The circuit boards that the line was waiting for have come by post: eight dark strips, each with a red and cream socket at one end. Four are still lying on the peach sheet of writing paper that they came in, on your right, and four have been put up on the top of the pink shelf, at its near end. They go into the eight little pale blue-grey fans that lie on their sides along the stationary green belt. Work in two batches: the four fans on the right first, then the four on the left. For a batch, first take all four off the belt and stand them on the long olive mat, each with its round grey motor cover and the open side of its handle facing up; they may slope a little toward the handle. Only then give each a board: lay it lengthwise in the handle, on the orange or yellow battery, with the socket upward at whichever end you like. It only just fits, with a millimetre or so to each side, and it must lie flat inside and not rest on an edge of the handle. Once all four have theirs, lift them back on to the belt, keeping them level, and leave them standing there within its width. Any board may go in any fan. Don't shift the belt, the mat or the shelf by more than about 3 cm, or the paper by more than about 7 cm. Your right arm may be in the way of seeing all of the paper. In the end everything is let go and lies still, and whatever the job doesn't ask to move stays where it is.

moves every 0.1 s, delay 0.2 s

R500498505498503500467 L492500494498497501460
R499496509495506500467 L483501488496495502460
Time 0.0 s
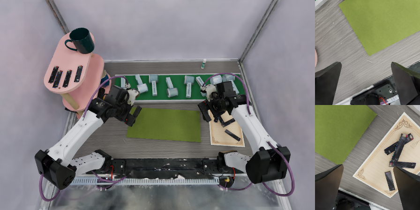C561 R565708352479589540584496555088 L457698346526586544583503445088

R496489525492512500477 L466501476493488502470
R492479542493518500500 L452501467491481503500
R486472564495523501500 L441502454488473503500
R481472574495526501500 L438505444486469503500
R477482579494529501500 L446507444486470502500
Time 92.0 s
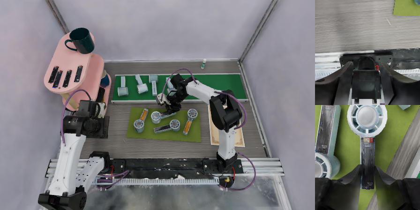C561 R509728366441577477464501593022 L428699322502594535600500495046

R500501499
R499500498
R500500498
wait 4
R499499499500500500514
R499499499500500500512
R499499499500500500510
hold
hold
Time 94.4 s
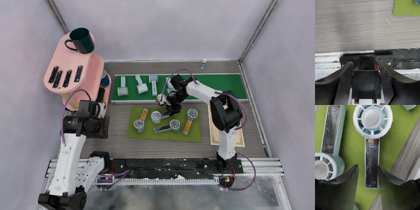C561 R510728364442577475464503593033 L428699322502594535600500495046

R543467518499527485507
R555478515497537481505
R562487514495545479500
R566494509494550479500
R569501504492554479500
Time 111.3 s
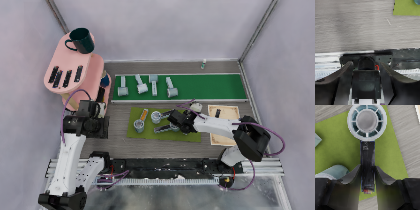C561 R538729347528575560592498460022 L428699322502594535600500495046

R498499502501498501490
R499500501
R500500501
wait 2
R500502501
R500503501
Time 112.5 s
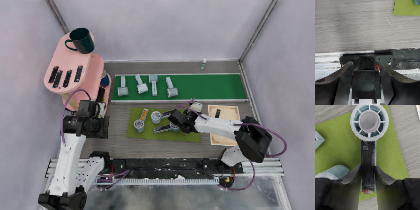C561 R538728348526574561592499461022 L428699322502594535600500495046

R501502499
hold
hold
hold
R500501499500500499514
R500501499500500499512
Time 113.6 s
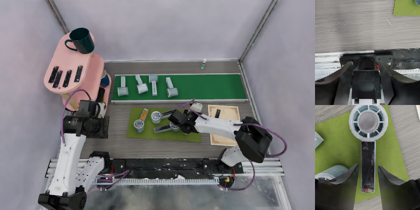C561 R538729348526574561592499461033 L428699322502594535600500495046

hold
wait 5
R502497499499500499500
R504495497
R504488495498500498500
R503481493498500498500
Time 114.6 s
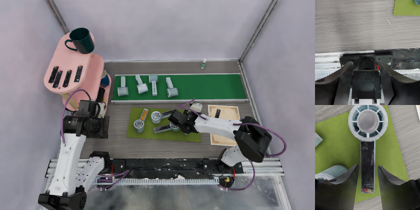C561 R538729347527575561592498461033 L428699322502594535600500495046

R500470497499499501500
R495461503500497505500
R501459516501495509507
R510463526501494511507
R533472537502493509505
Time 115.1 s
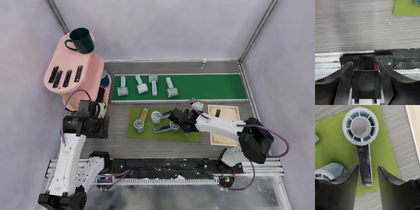C561 R540725346530575559592494461033 L428699322502594535600500495046

R544477545505491508500
R557482544509490503500
R564483542512488499500
R560487537515488495500
R556488535518489493500
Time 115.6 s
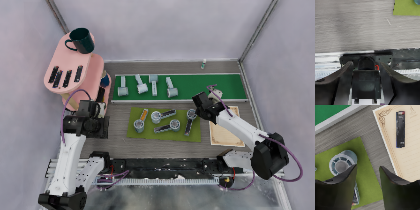C561 R562716359527575560590502457040 L428699322502594535600500495046

R540502530517491493500
R528512527516492494500
R511523523513492497500
R502529520511492499500
R495527518509493501500
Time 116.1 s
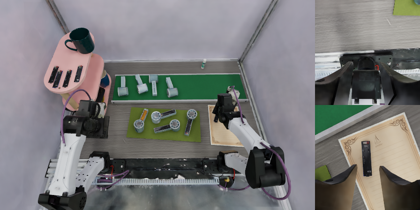C561 R586722363534567566590497456040 L428699322502594535600500495046

R493522516509494502500
R493510518510495502500
R493505517510495502500
R493499517510496502500
R493496515509496502500
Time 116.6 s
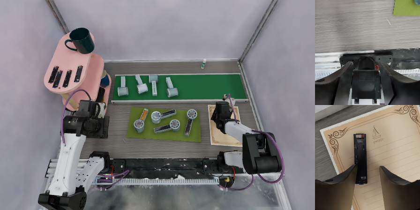C561 R587738362534568565591494459040 L428699322502594535600500495046

R493496512507496502500
R494496509505496502500
R494495508504496502500
R494496508504496502500
R494496508504496502500
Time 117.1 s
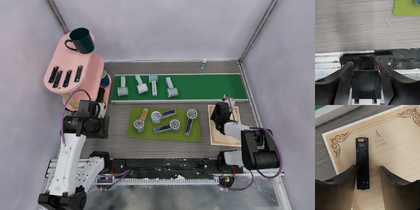C561 R587739364533566568591496459040 L428699322502594535600500495046

R494495508504496502500
R494496507504496502500
R496495506503497502500
R497496505503498501500
R499496503
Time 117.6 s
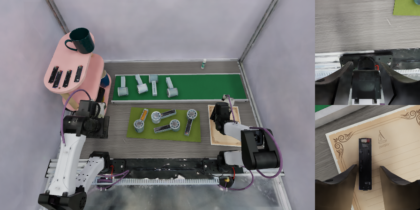C561 R586739365531565569592497461040 L428699322502594535600500495046

R500497502
R501498501
hold
hold
R501500501
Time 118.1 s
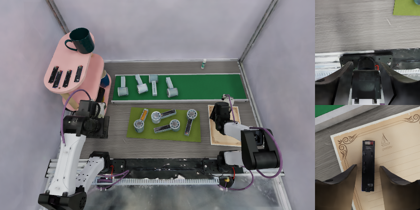C561 R585738366529564571593499463040 L428699322502594535600500495046

R501501503502501500500
R500505502
R500509501500502500500
R500512499
R500511498
R501507498
R501506497
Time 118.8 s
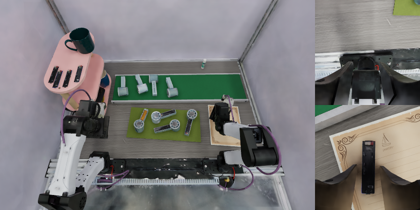C561 R585739366529563572593500463040 L428699322502594535600500495046

R501506497
R501506497
R501506497497502500500
R501506497497502500500
R501506496497501500500
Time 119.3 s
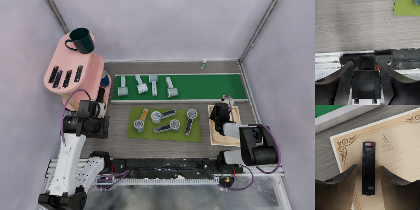C561 R585740367529562573593500462040 L428699322502594535600500495046

R501505496497501500500
R500505496497501500500
R500505496497501500500
R500505496497501500469
R500505496497501500469
R499505496497500500478
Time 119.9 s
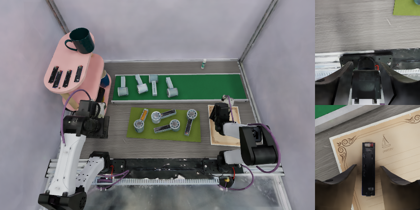C561 R586740367531562572592500461035 L428699322502594535600500495046

R497505497497499501488
R497505497497498501488
R497505497497498501488
R497504495496498501490
R497503494496498501490
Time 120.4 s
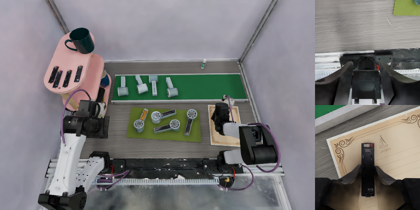C561 R586740367532561572592499460022 L428699322502594535600500495046

R497500492495498501490
R497497491494498501490
R498488489493498501490
R498480489492499500490
R498465493494500500490
R497451501497501501490
R489440512499501502490
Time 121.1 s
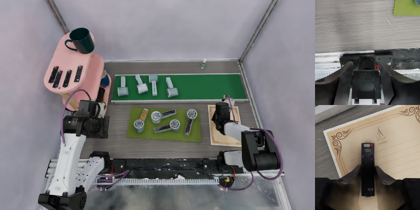C561 R586739363531567568592497461022 L428699322502594535600500495046

R481438519499502503490
R465446527497502503490
R456456532495503503490
R444470532494504502490
R439475531494504502490
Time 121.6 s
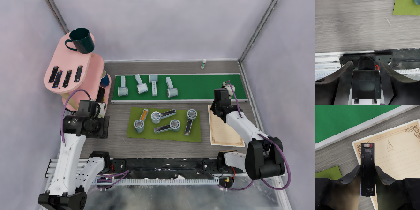C561 R577718371527571565593499462022 L428699322502594535600500495046

R433478526496505501490
R431478524498505500490
R429481518500505499490
R428485512501505498490
R428489504502505497490
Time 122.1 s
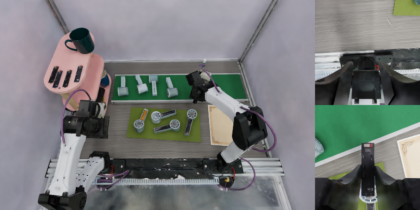C561 R547712384523578558594499465022 L428699322502594535600500495046

R428492499503505496490
R430495492504504496490
R431498487505504495490
R433500481506503496490
R433501478508502497490
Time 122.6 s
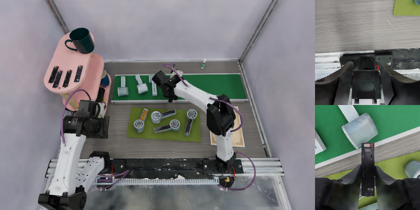C561 R516713385523579557594497467022 L428699322502594535600500495046

R443505476509501498490
R452506476509501499490
R468507483508502500490
R477506490508502500490
R488504497507503500490
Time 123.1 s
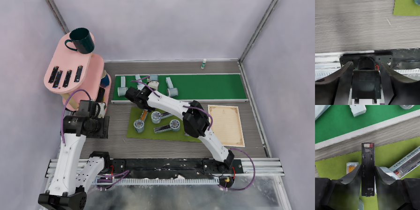C561 R484722373522577560596496471022 L428699322502594535600500495046

R493502501506502499490
R493499502506502500490
R491497502506501500490
R490495501506501500490
R490494501506500500490
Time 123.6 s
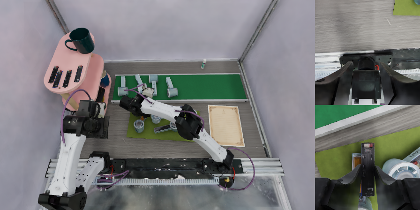C561 R479729369523576561595496469022 L428699322502594535600500495046

R494492502506500500490
R497490504506500499490
R498489504505500500490
R499489505505500500490
R499489504505500500490
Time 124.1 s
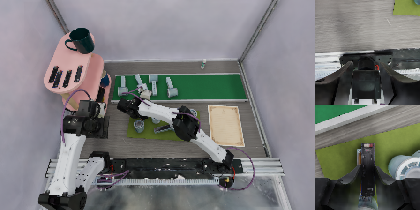C561 R476731368523575562595497469022 L428699322502594535600500495046

R499489504505500499490
R499489504504500499490
R499490505504500500490
R500491504503500500490
R502495503
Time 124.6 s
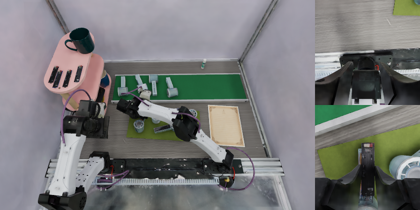C561 R475730368522574563595497469022 L428699322502594535600500495046

R502496502
R501497501
R501497500
R501497500
R501498500
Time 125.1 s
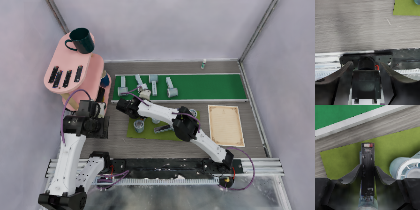C561 R475729369523573565595497469022 L428699322502594535600500495046

R501498500
R501498500
R501498500
R501498500
R500497500
R499496501
R499496501
R499496501
R499496501
R499497501
hold
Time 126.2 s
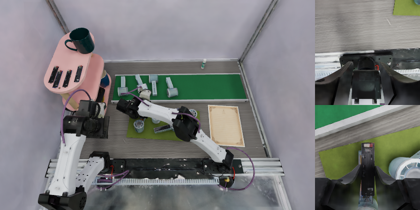C561 R476729369523573565595497469022 L428699322502594535600500495046

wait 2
R499502499
R498504498
R496505497
R496507497
R495507495
R495507494
R494507493
R494507491
R494507490
R494507490
R495507491
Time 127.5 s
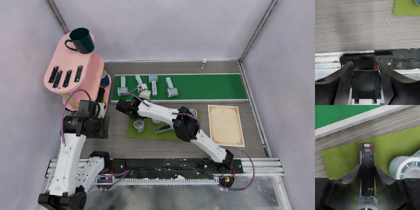C561 R475729368522573565595498470022 L428699322502594535600500495046

R495507492
R497507494
R497507495
R498508495
R498508495
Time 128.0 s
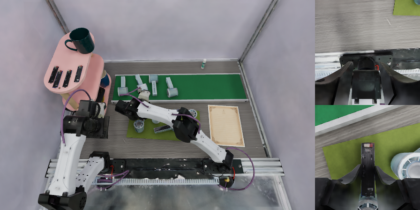C561 R474728367522573565595499470022 L428699322502594535600500495046

R498509495
R499510496
R501511498
R502509500
R502504501
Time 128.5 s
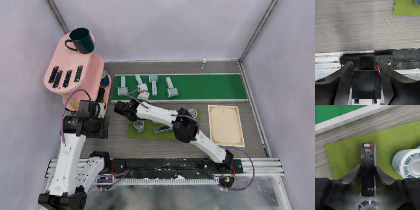C561 R473728366521573565595500469022 L428699322502594535600500495046

hold
hold
hold
R499497501
R498496501501499501490
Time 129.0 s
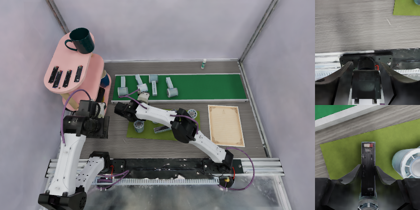C561 R473731365523573565595498469022 L428699322502594535600500495046

R499497501
R502499500500498500490
hold
R501498500
R501498500
R501498500
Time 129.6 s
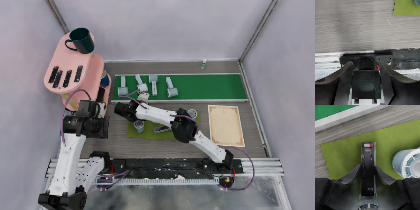C561 R473731365523572565595498469022 L428699322502594535600500495046

R501498499
R501498500
R501498499
R501498499
R501498499
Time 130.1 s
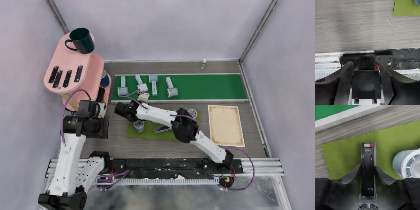C561 R473731365521572566596498470022 L428699322502594535600500495046

R501498499
R501498499
R501498499
R501498499
R500498500
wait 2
